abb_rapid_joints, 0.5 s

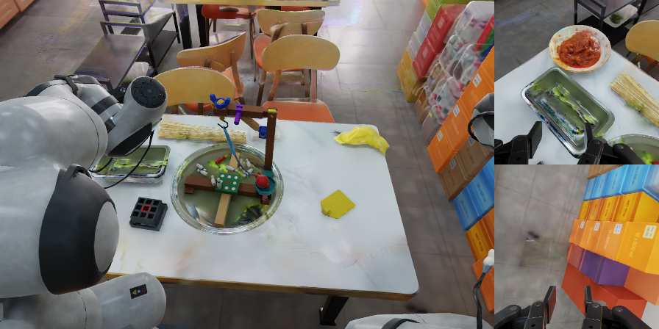R joints 6 -23 -32 -130 -42 121 -24, 413 -620 383, 8 -48 -87, 27 -83 48, 37. L joints 27 -16 -20 -147 44 155 -75, 525 383 268, 43 43 -79, 70 -71 -1, 53. Camera -120 -2 952, 63 5 -78, 8 -100 0
T_ROB_R: MoveAbsJ [5.5,-23.2,-32.4,-129.7,-42.4,120.6,-24.2], vmax, fine, tool0;
T_ROB_R: g_MoveTo 36.5;
T_ROB_L: MoveAbsJ [26.6,-16.4,-19.9,-147.4,43.8,155.2,-75.2], vmax, fine, tool0;
T_ROB_L: g_MoveTo 53.0;

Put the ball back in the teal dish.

T_ROB_R: g_MoveTo 36.9;
T_ROB_L: MoveAbsJ [29.4,-15.0,-20.2,-146.5,47.9,156.2,-79.1], vmax, fine, tool0;
T_ROB_L: g_MoveTo 53.3;
